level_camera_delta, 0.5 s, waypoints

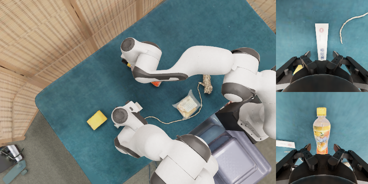R 39 1360 286, 26 95 -17, 54 0 84, 85. L -78 1401 28, 1 100 -1, 67 -1 -74, 85. Camera 1444, 0 99 12, 100 0 0

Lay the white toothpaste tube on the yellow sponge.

R500500499500501501500 L499517498500500500460
